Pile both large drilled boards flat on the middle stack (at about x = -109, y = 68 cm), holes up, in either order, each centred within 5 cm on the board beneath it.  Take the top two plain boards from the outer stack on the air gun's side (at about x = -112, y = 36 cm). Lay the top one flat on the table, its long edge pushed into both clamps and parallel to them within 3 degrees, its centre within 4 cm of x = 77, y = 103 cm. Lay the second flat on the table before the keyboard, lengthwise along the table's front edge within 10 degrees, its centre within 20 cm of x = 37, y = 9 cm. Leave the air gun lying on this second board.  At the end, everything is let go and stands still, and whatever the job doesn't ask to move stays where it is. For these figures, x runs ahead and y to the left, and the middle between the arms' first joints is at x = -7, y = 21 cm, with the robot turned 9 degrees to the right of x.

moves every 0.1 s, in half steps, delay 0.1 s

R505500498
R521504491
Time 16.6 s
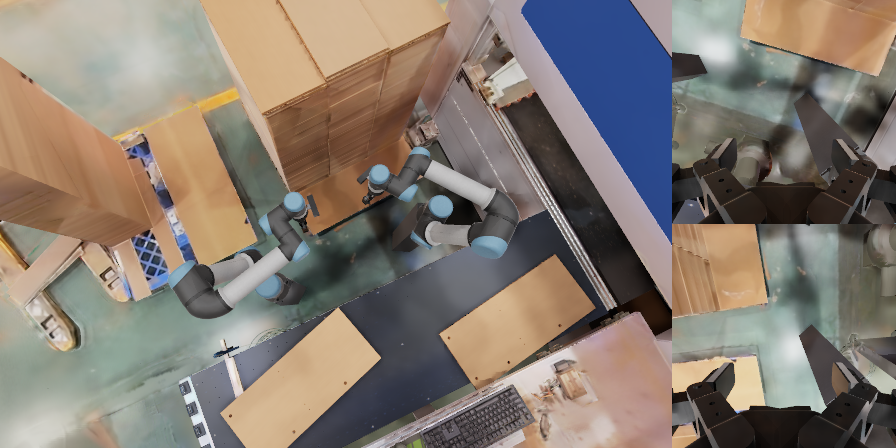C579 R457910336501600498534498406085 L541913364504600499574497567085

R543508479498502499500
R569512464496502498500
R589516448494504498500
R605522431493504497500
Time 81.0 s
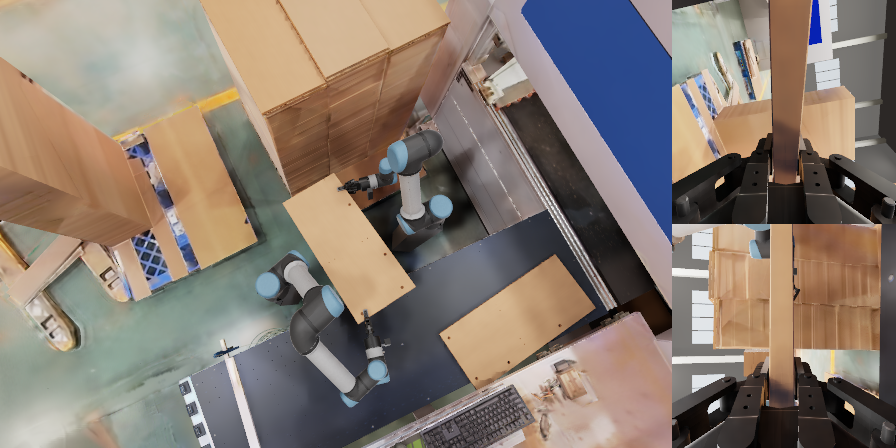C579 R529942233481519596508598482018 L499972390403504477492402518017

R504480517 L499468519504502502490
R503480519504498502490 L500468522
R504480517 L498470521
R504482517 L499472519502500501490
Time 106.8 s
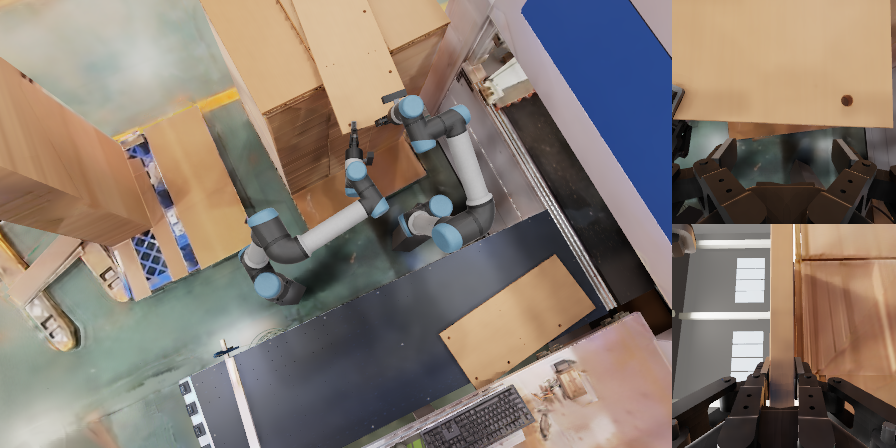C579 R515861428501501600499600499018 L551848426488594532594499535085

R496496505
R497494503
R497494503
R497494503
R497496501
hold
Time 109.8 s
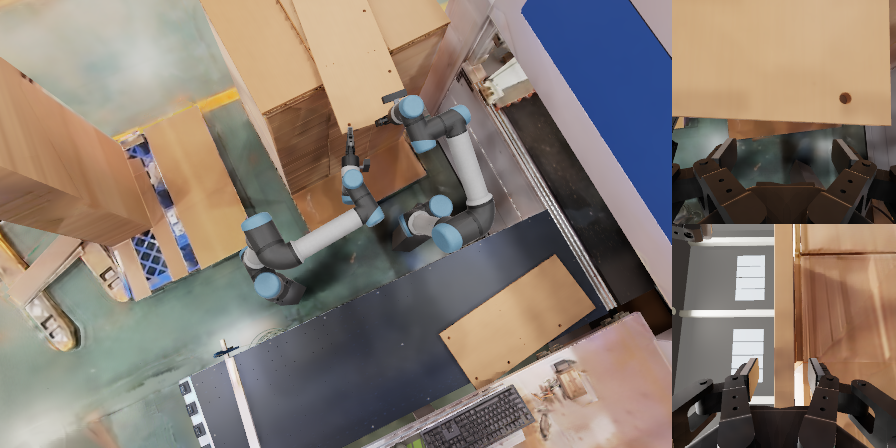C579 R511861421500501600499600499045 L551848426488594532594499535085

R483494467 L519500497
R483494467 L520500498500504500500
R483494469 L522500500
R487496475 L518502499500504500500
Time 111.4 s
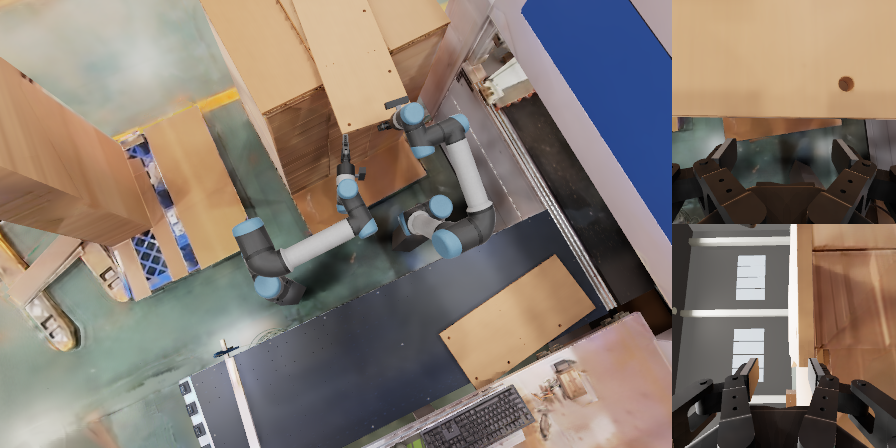C579 R506855409500501600499600499045 L555862427489594533595499532085

R477486482 L500506506
R471486477 L499504508
R473488478 L499502508
R473488476 L499502508
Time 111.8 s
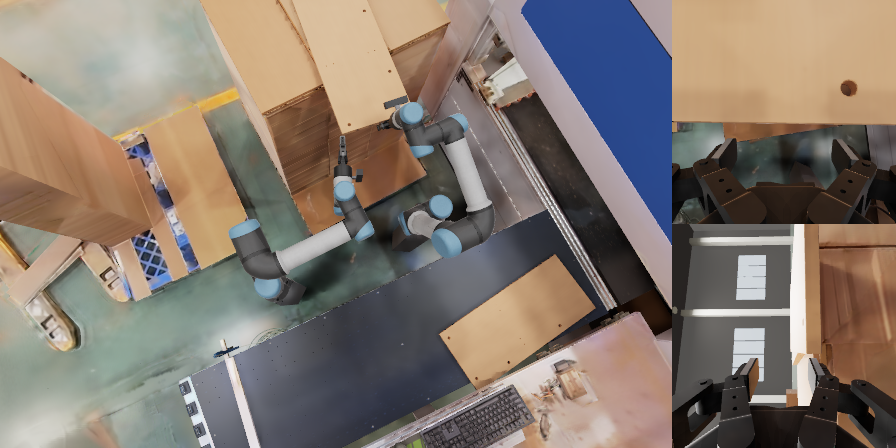C579 R502853406500500600499600500045 L555863429489594533595499532085

R473490478 L501502509
R473490478 L500500511
R473490478 L500500511
R473490476 L501500509
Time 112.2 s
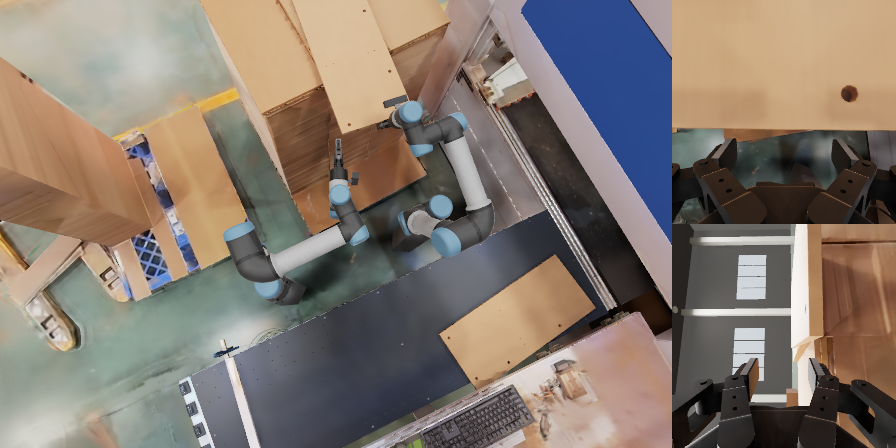C579 R498851402500500600499600500045 L554863430489594533595499532085

R473490476 L501500509
R473490478 L500498511
R473490478 L500498511
R473492478 L499498519
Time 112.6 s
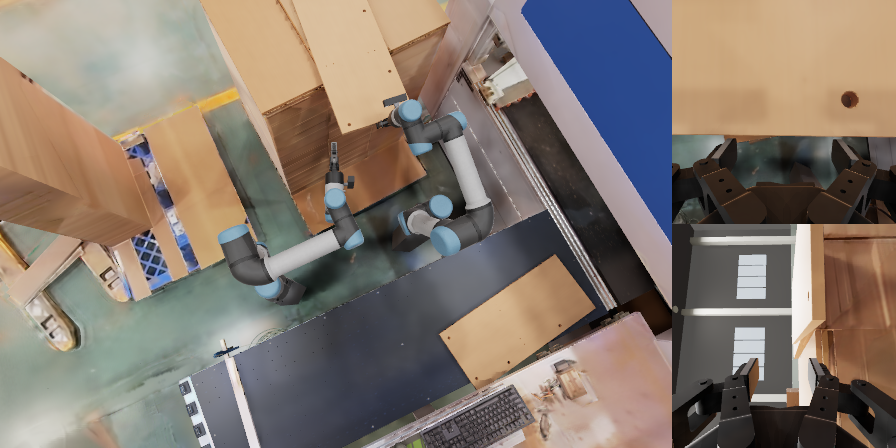C579 R494850399500500600499600500045 L554864431490594533595499532085

R474492478 L497498527500498500500
R474492478 L493498536
R474492478 L495498537
R474492478 L495500537
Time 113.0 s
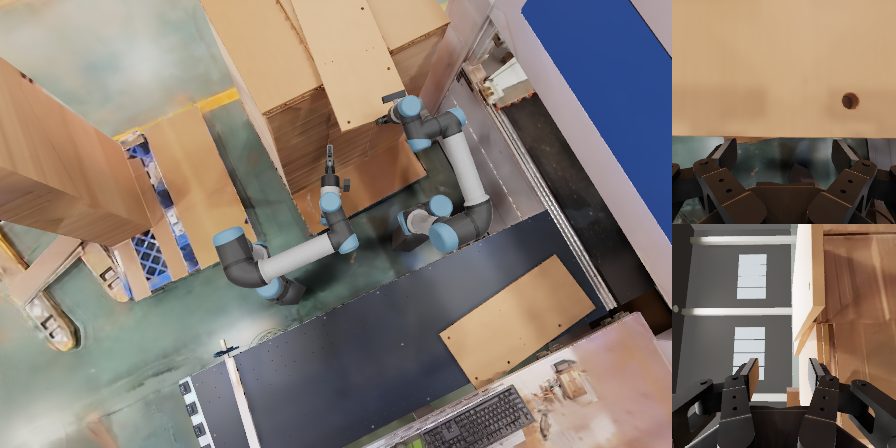C579 R490849395500500600499600500045 L553864434489594532594499533085

R474490478 L495500537499498502500
R478492484 L497500529
R487496490 L497498529
R494498498 L497498529
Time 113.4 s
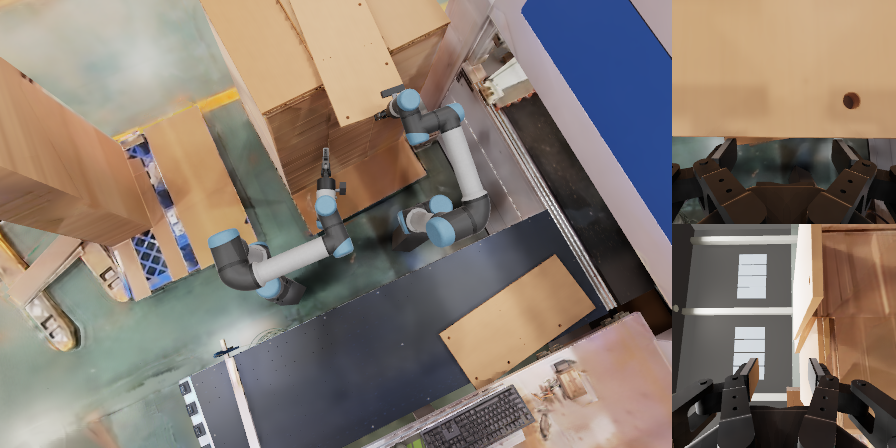C579 R486848392500500600499600500045 L552864440488594531594500534085

R496498498 L495498537502498501500
R496498498 L495498537
L495498537
L495498537
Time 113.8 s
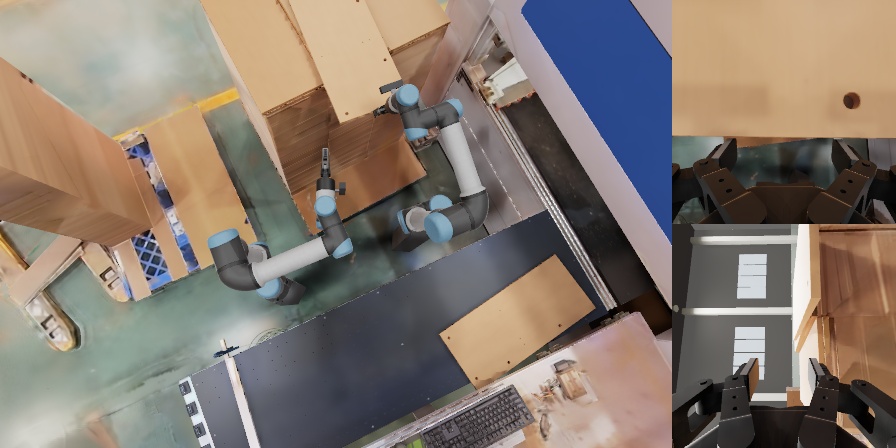C579 R486848392500500600499600500045 L551864446488594532594500535085

L495498537500498500500
L497498533
L497498533
L496500535
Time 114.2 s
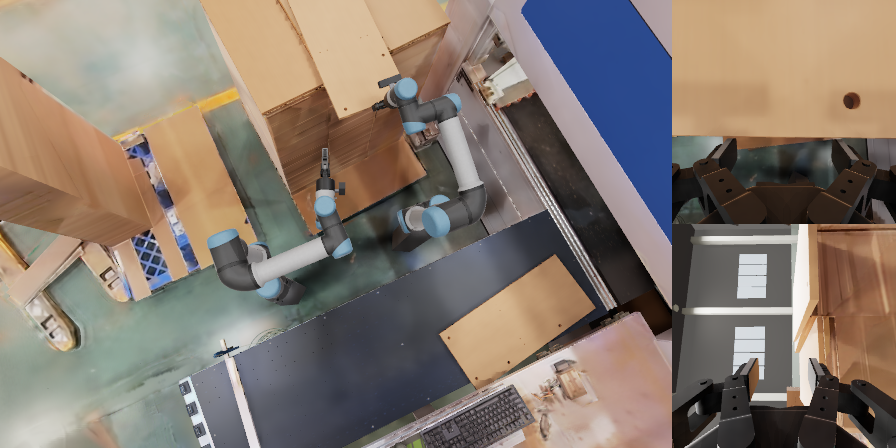C579 R485848391500500600500600500045 L550864451487594531593500536085

L495500537502498501500
L495500537
L495498537
L493498538
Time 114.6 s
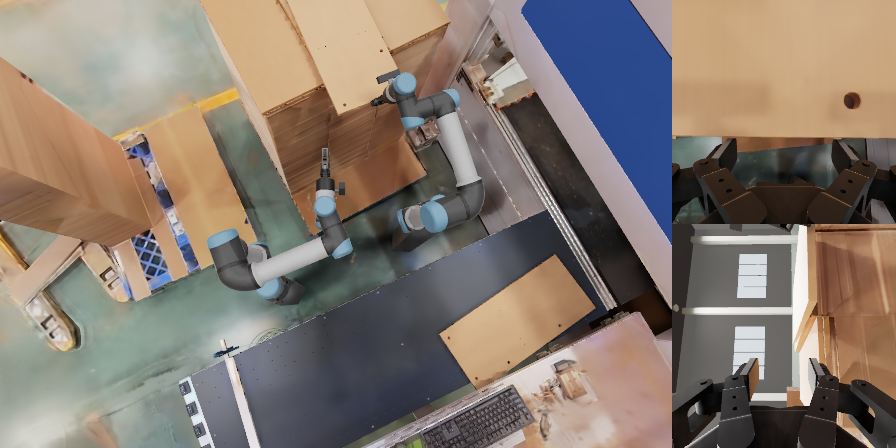C579 R485848391500500600500600500045 L549864456487594532593500538085

L495498537500498500500
L495498533
L497498533
L495500533
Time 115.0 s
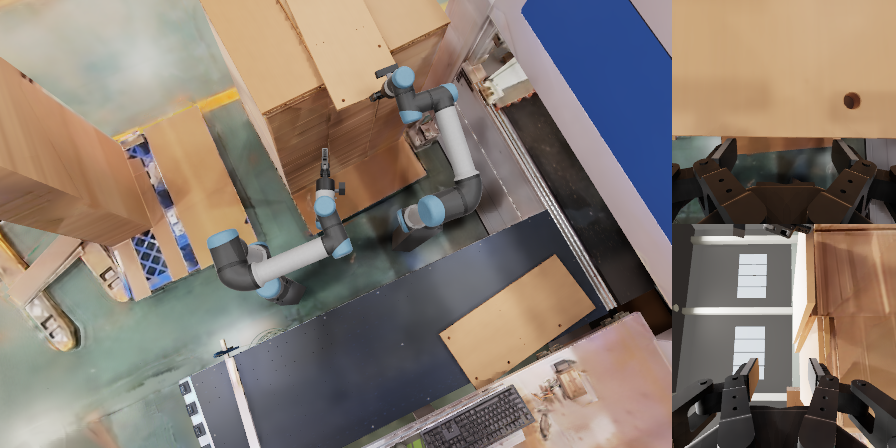C579 R485848391500500600500600500045 L547864463487594531592500539085

L493500536500498500500
L493500536
L495500539
L495500537
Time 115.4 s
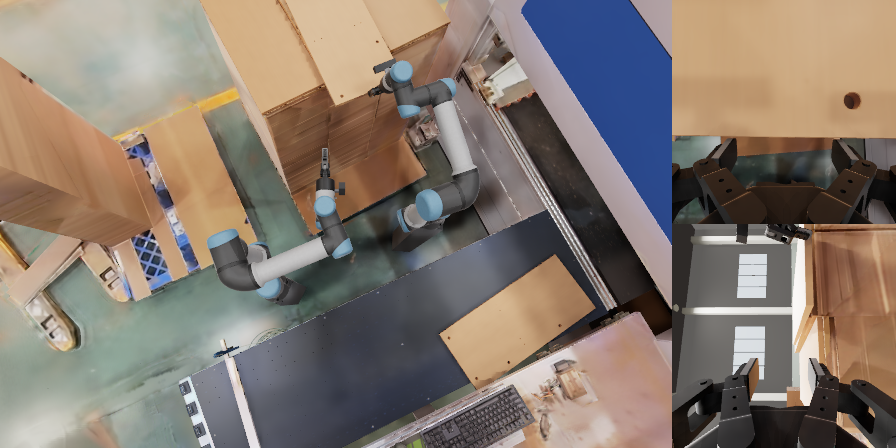C579 R485848391500500600500600500045 L545864468486594531592500540085

L493498536502498501500
L495498533
L495498533
L494500534
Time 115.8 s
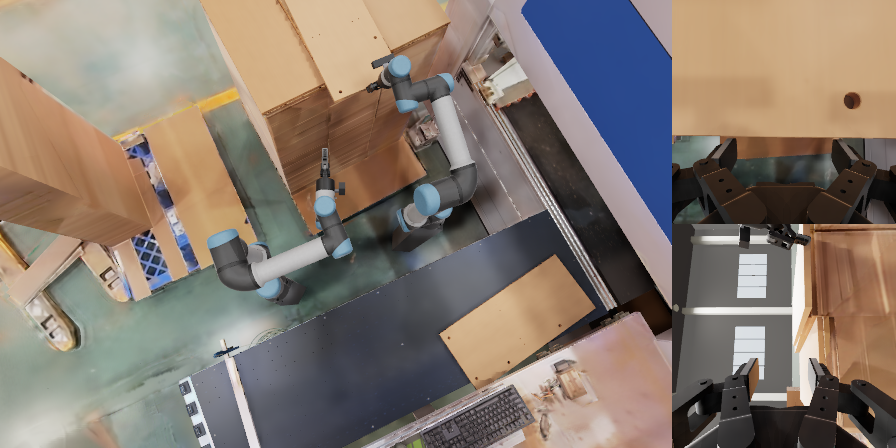C579 R485848391500500600500600500045 L544864474486594531591500541085

L493500536500498500500
L495500537
L495498537
L493498536
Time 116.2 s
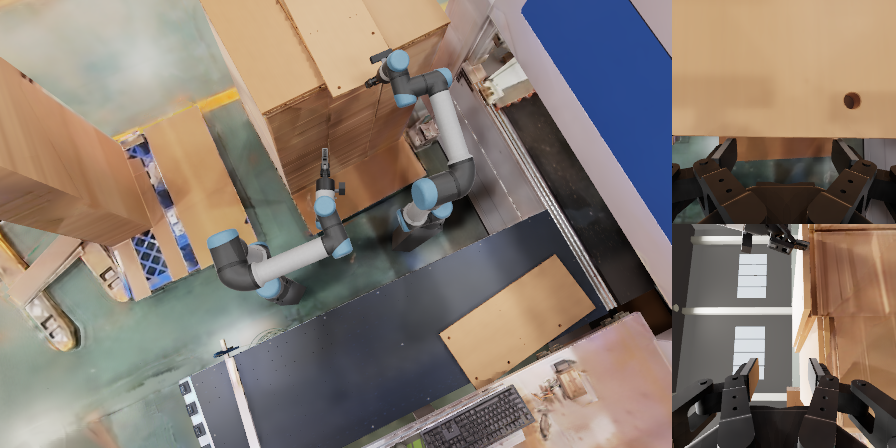C579 R485848391500500600500600500045 L543864479486594531591500542085

L493500536500498500500
L495500533
L495500533
L495500533
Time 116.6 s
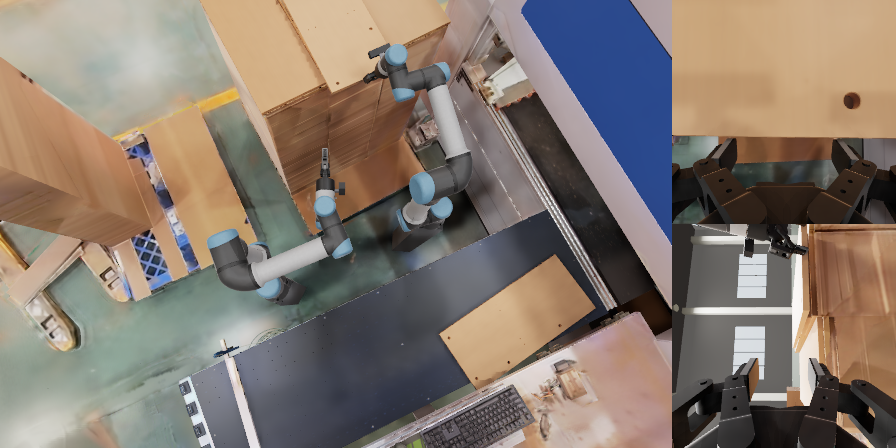C579 R485848391500500600500600500045 L541864485485594531590500543085

L493500536500498500500
L493500536
L493500536
L494500534500498500500
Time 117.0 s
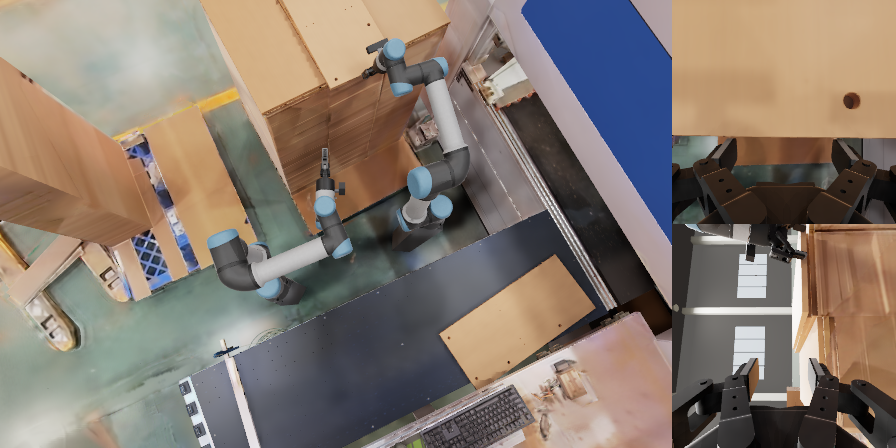C579 R485848391500500600500600500045 L539863490485594530590500544085

L493500536
L495502533
L493502532
L493502532500498500500
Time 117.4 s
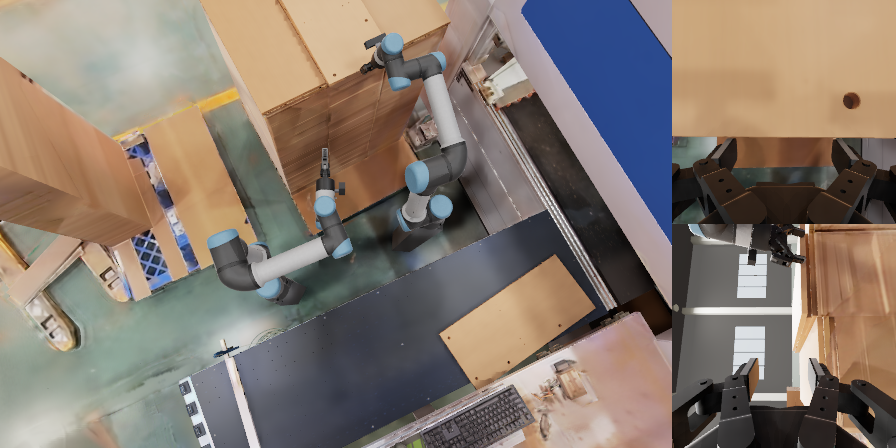C579 R485848391500500600500600500045 L537863496485594530589500545085

L493502536
L493502536
L492502536
L492502536500498500500
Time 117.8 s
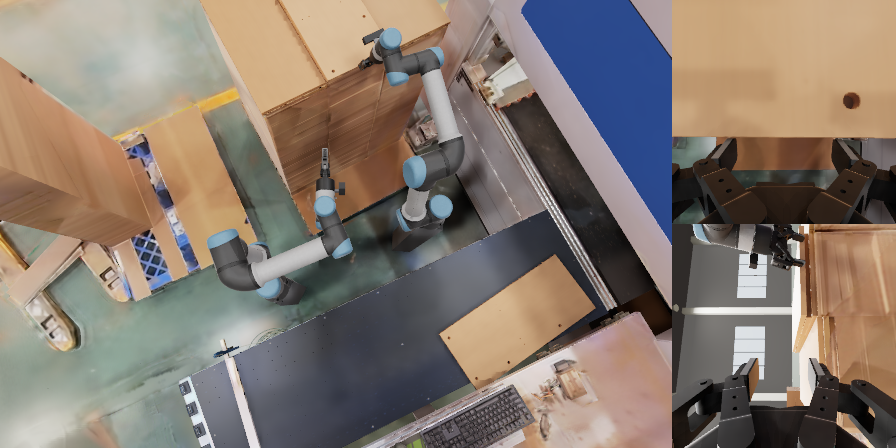C579 R485848391500500600500600500045 L536863501485594530589500546085

L492502534
L494502530
L502496510
L510490491
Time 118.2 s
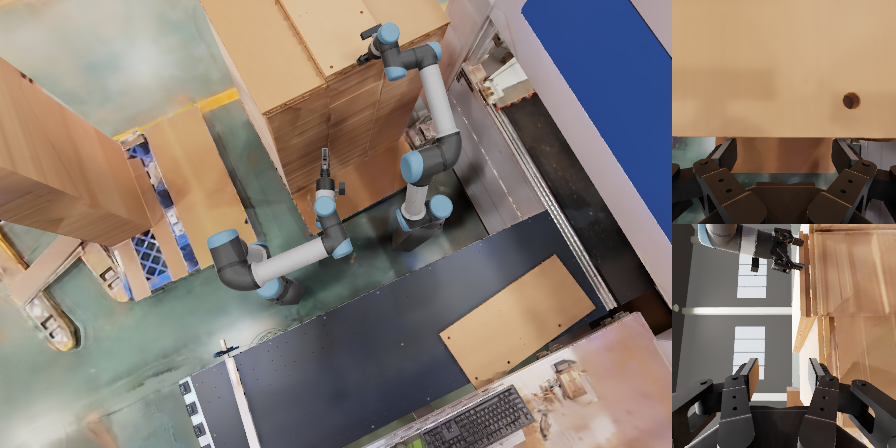C579 R485848391500500600500600500045 L534863506484594530588500547085

L516486478
L512490486
L510486491
L508482497
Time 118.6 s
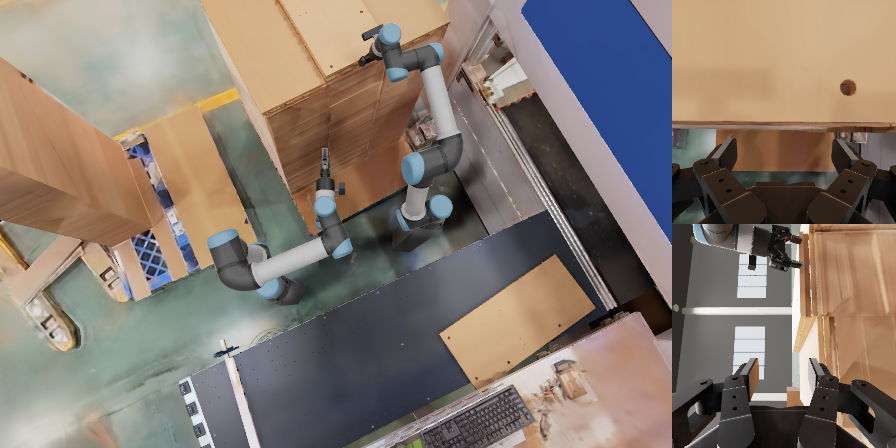C579 R485848391500500600500600500045 L535862504484594530588500547085

L509474495
L508476497
L508478497
L507482499
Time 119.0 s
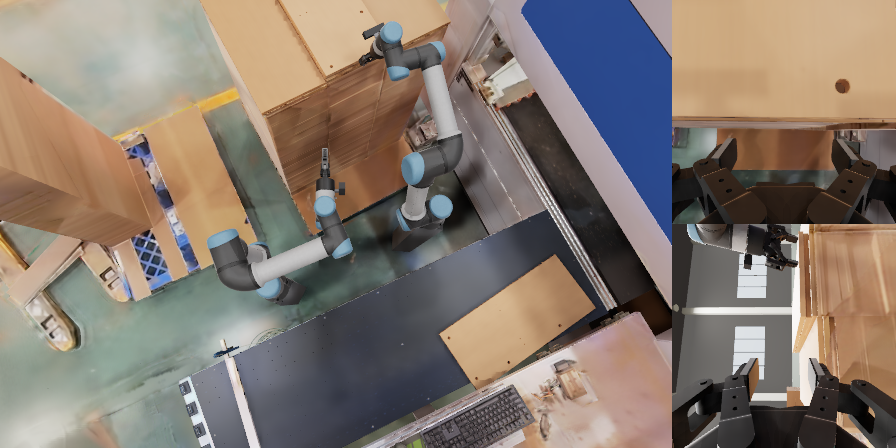C579 R485848391500500600500600500045 L536858503484594530588500547085

L506486500
L506488500
L504488500
L504488500
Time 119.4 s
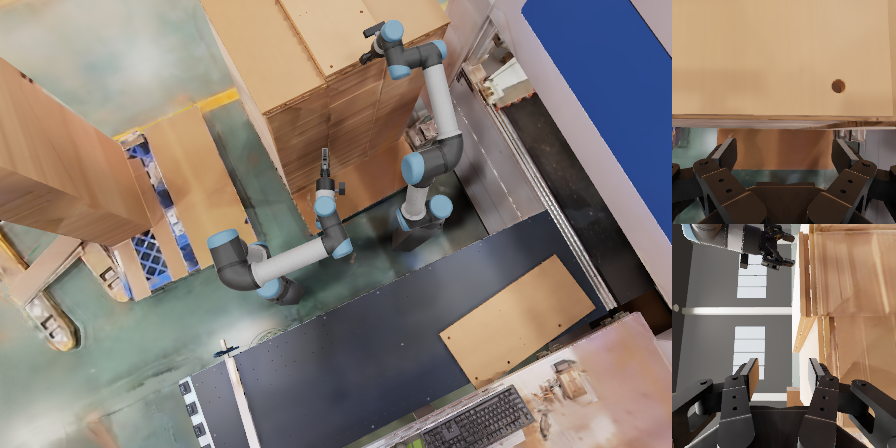C579 R485848391500500600500600500045 L536856502484594530588500547085

L504488500
L506490500
L506492502
L504492502
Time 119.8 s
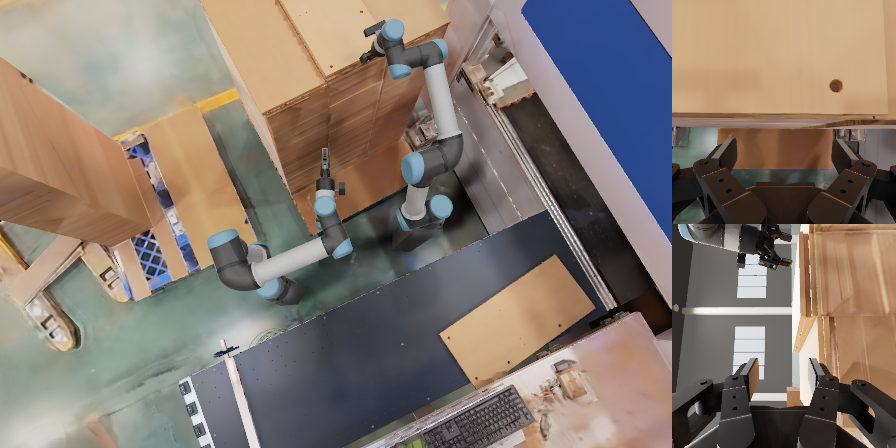C579 R485848391500500600500600500045 L537853502484594530588500547085

L504494502
L504494502
L504496502
L504494502
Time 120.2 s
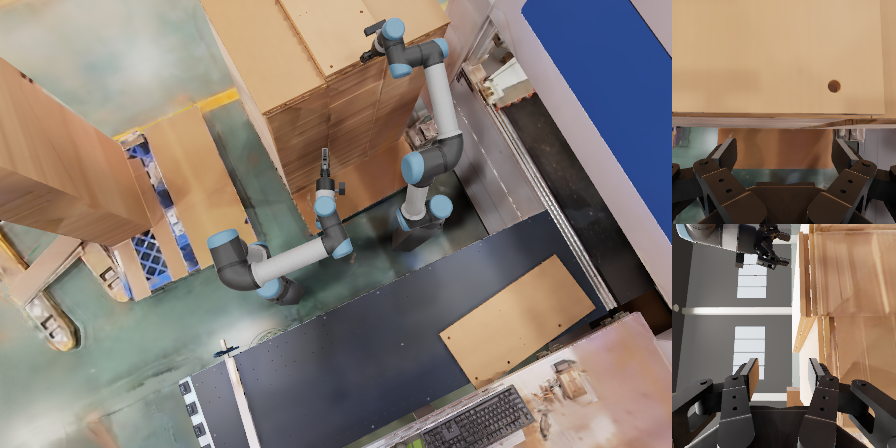C579 R485848391500500600500600500045 L537852501484594530588500547085

L504496502
L504494502
L504496502
L504494500
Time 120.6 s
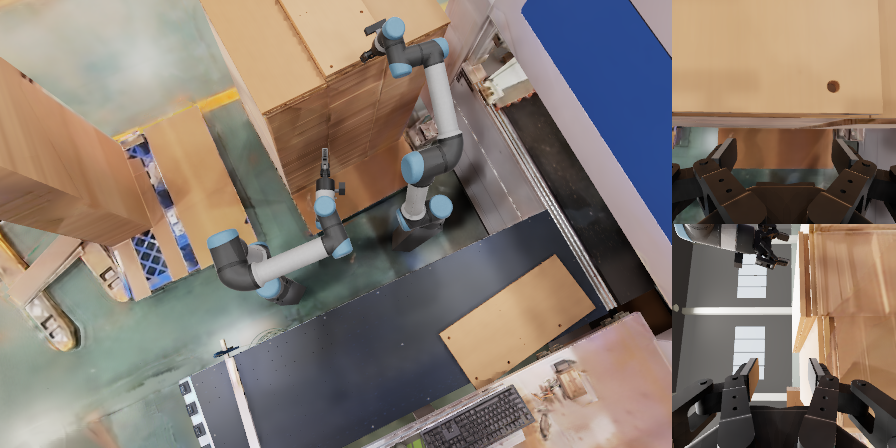C579 R485848391500500600500600500045 L537851501484594530588500547085

L504496502
L504494502
L504494502
L504494500
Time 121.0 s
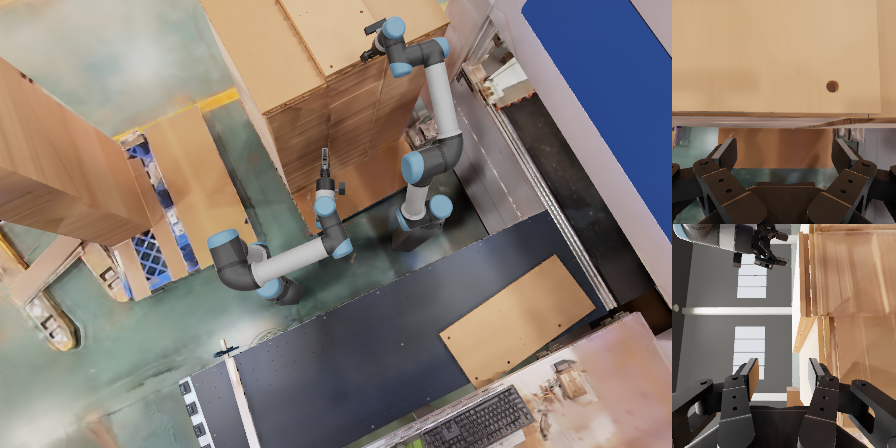C579 R485848391500500600500600500045 L537850501484594530588500547085

L504498502
L504498502
L503500503
L503500503
L504500502
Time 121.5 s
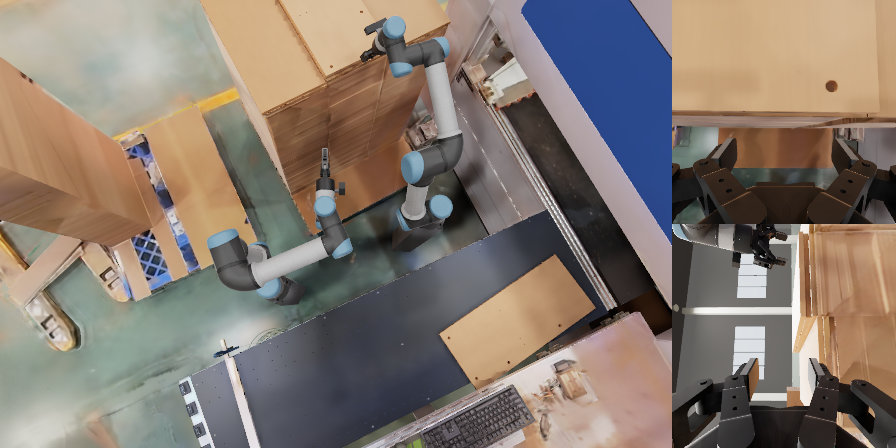C579 R485848391500500600500600500045 L537850501484594530589500547085

hold
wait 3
R506502496
R522508483
R545516460
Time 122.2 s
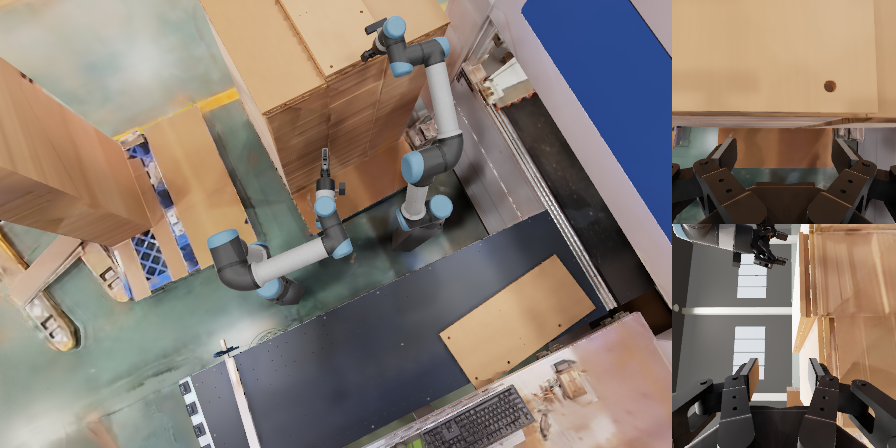C579 R486848391500500600500600500045 L537850501484594530589500546085

R568528437
R585536412501500498500
R597546389
R601552362
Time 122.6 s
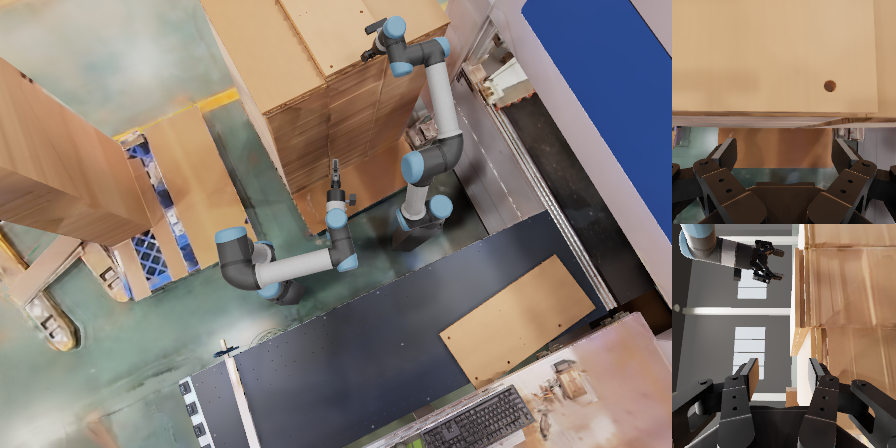C579 R498852378500500600501600500045 L537850501484594530589500546085

R596558339
R585562317498500499500
R569566299
R550568287
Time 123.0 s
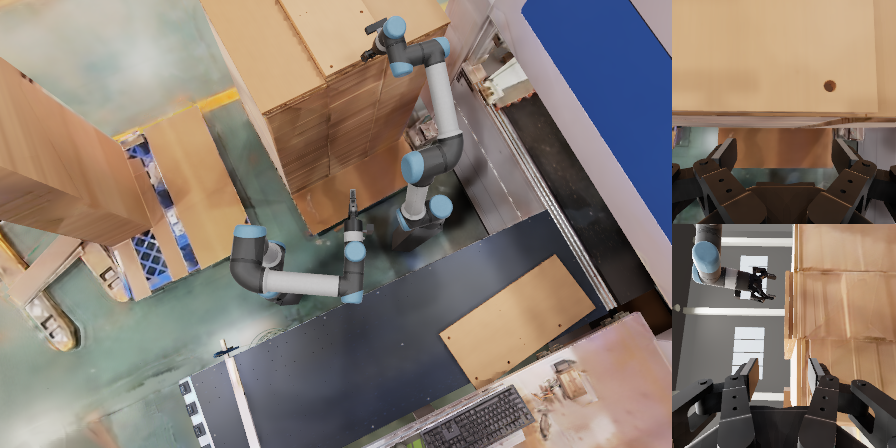C579 R514862348500500600502600500045 L537850501484594530589500546085

R527568279500500500500
R506568279
R482566284
R464564296498500499500
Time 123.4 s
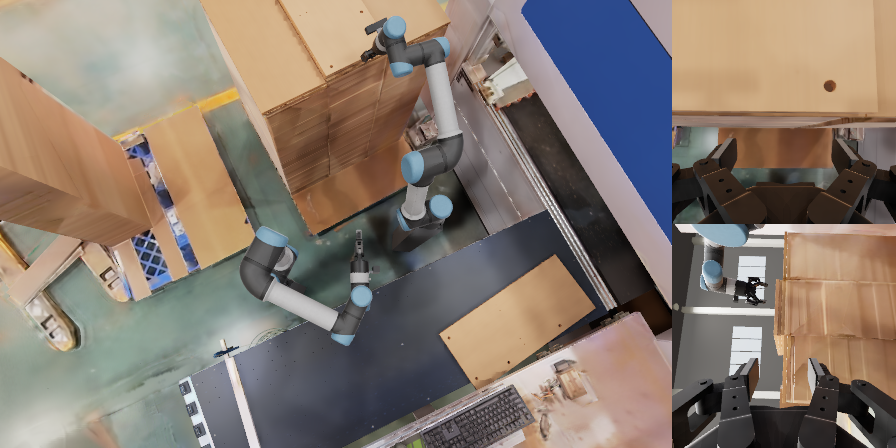C579 R519873314500501600503600499045 L537850501484594530589500546085

R448558318
R440554338
R437546365
R443538392
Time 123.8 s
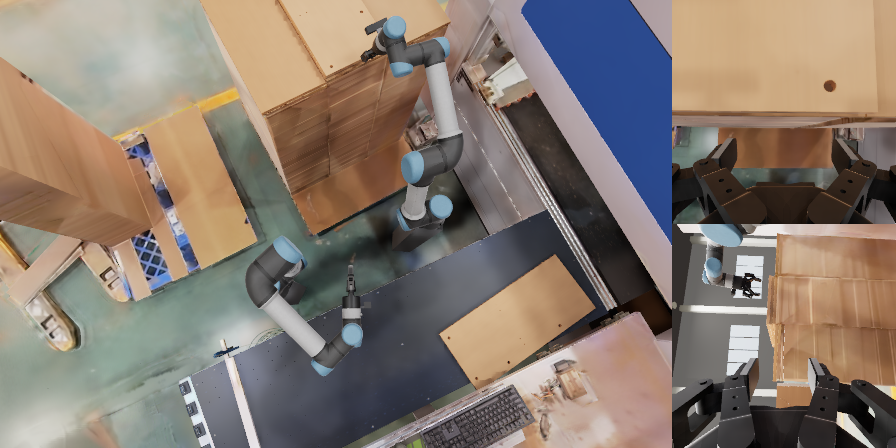C579 R509885276500502600503600498045 L537850501484594530589500546085

R454528422
R471518451
R487510479
R498504495
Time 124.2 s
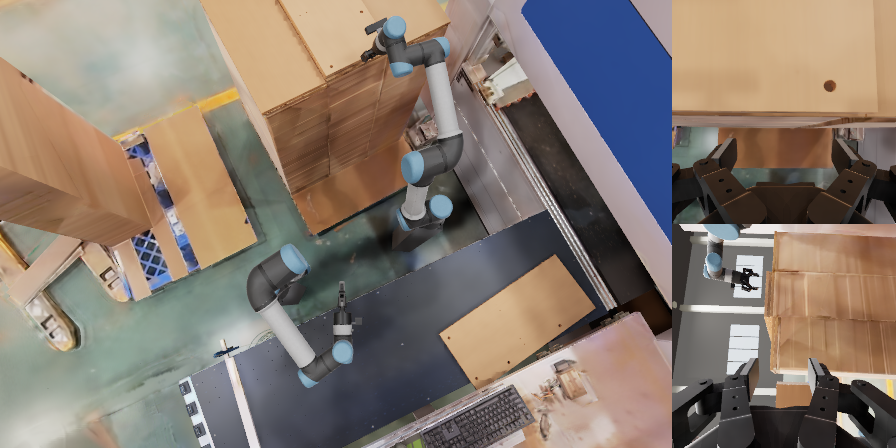C579 R501889263500502600503600498045 L537850501484594530589500546085

hold
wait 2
R500506474
R493516408500498500500
R476534319499496502500
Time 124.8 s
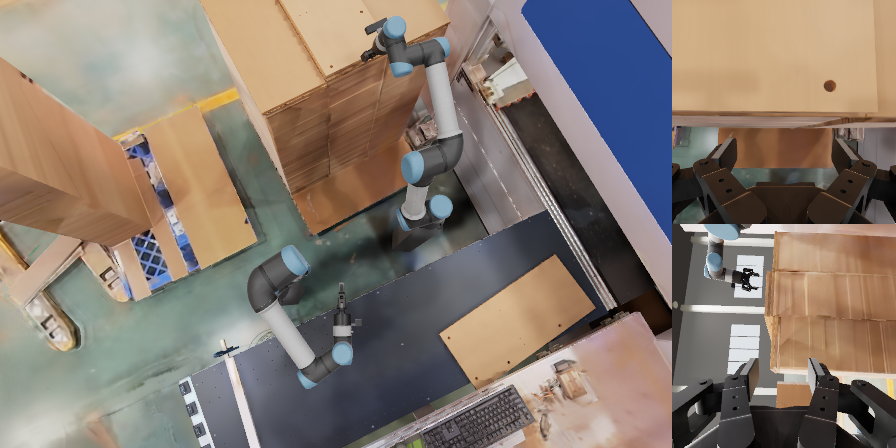C579 R501890259499502600503600498045 L537850501484594530589500546085

R446558241501494503500
R403584199502494505500
R426562300
R400572309501496503500
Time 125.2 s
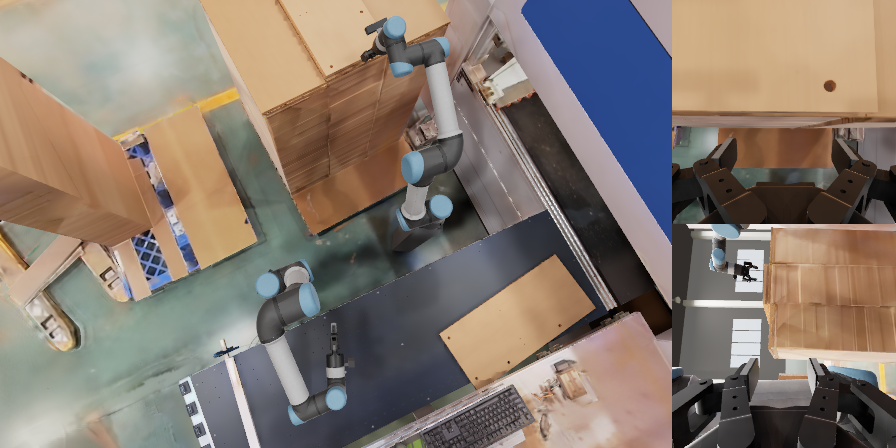C579 R490901215496501600501600499045 L537850501484594530589500546085

R377584312502496501500
R389574336
R405560386500496500500
R433542426
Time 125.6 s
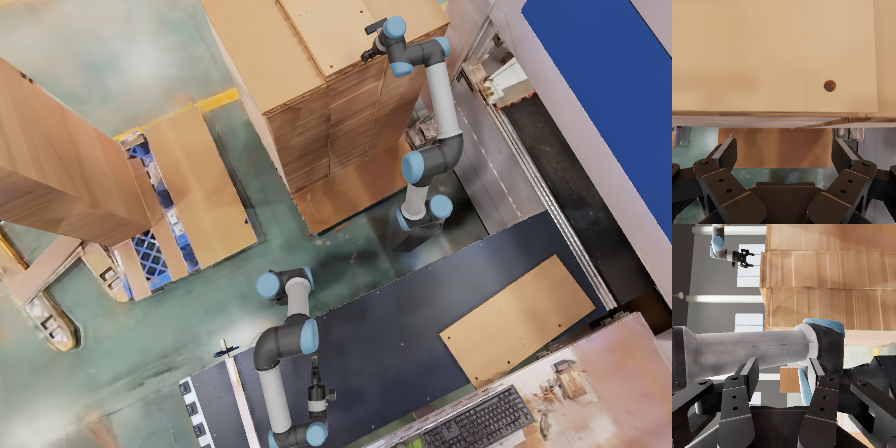C579 R472913186494500600500600500045 L537850501484594530589500546085

R446536438
R485510485
hold
hold
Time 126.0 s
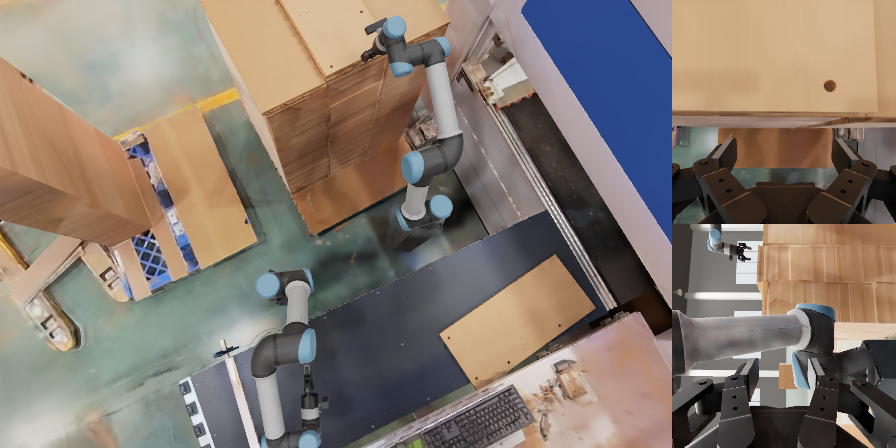C579 R464918177493500600500600500045 L537850501484594530589500546085

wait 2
L491500490
L469500461498496499500
L435500416496492500500
L405500365494488500500
L386500316492484499500
L382502270490482498500
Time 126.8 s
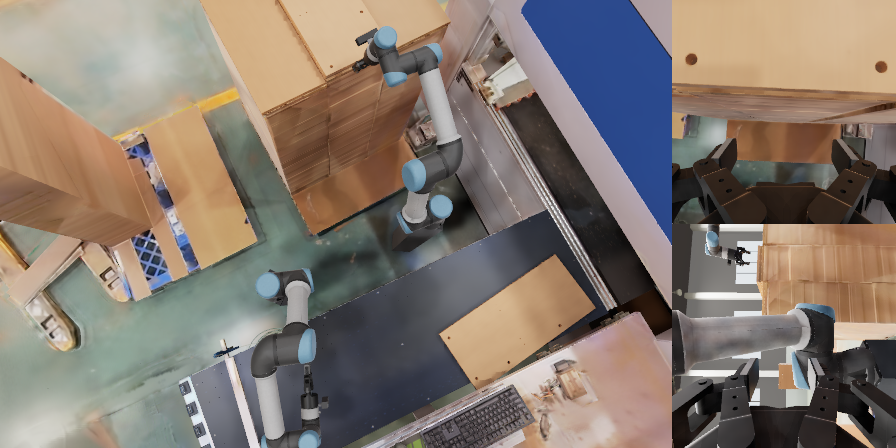C579 R464918177493500600500600500045 L525850484483595527586501551085

L388506234488478497500
L408514203489478495500
L448510303493484497500
L471514290493484495500
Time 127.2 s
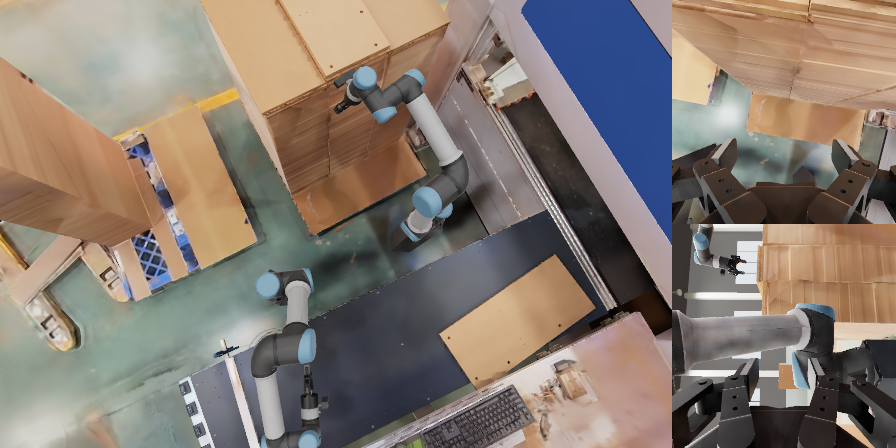C579 R464918177493500600500600500045 L508851443482597519579503561085

L491520258492480492500
L493518284494484493500
L520522292494484493500
L548530271495480491500
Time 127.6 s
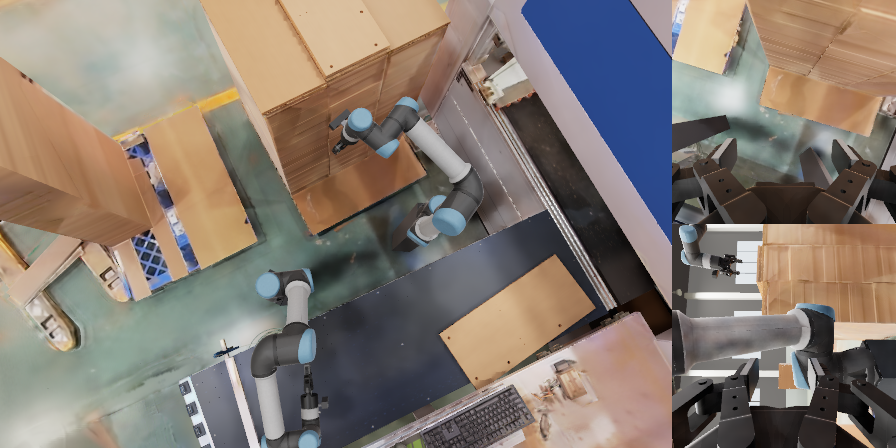C579 R464918177493500600500600500045 L505854400484598512572503569085

L546526298496482494500
L566528317497482492500
L592538311497482492500
L639554261498474488500
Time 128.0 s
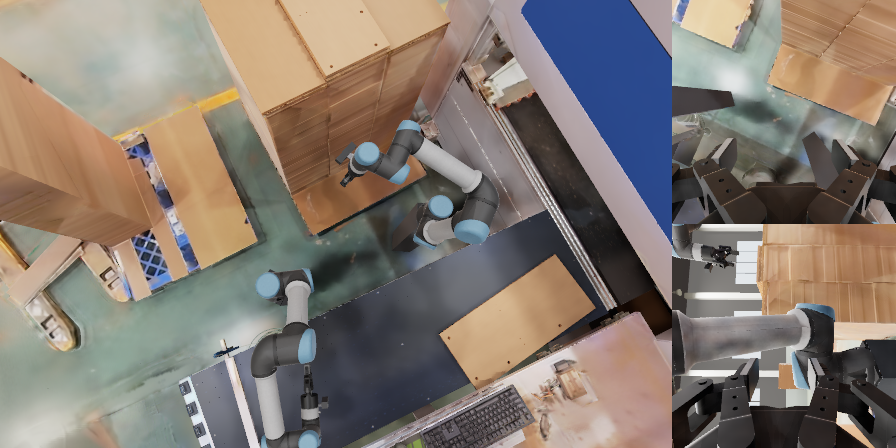C579 R464918177493500600500600500045 L515860364487599508564502577085

L651556301500476489500
L652554340502478490500
L646554375502480490500
L631548405503482493500
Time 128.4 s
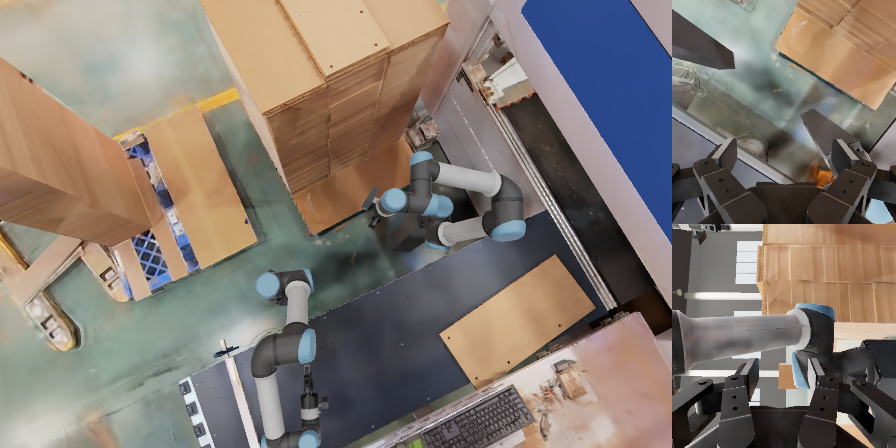C579 R464918177493500600500600500045 L538868331492599506553499585085

L610542433502486494500
L581530456503490497500
L551520476502494496500
L522510490
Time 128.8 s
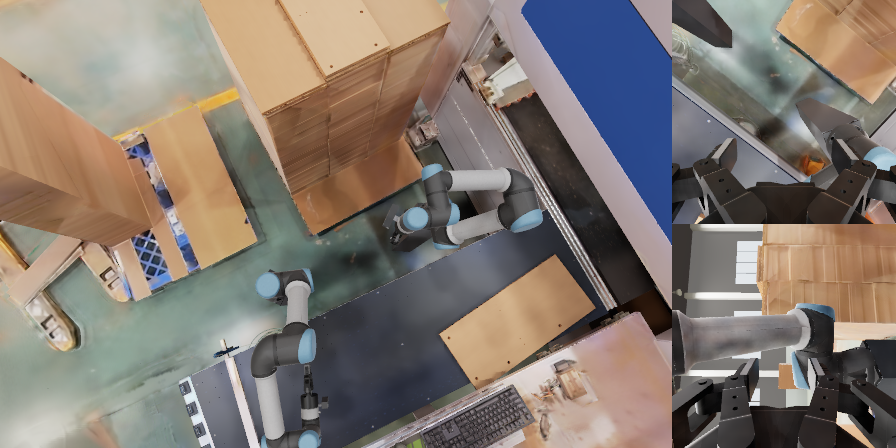C579 R464918177493500600500600500045 L560876317495600507544496590085

L506504496
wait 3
L500502496
L501504483500496500500
L499508465500490500500
